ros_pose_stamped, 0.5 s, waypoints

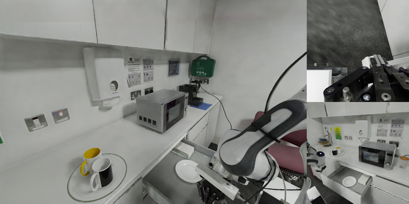R 273 309 -14, 2 48 -88, 100 0 2, 0. Camera 144 662 548, 74 -59 -32, -62 -78 0
pose: {position: {x: 0.2733, y: 0.3090, z: -0.0142}, orientation: {x: -0.685, y: -0.686, z: -0.181, w: 0.169}}
gripper: {position: 0.0000}

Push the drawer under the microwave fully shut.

pose: {position: {x: 0.2385, y: 0.2790, z: -0.0672}, orientation: {x: -0.683, y: -0.705, z: -0.134, w: 0.138}}
gripper: {position: 0.0002}
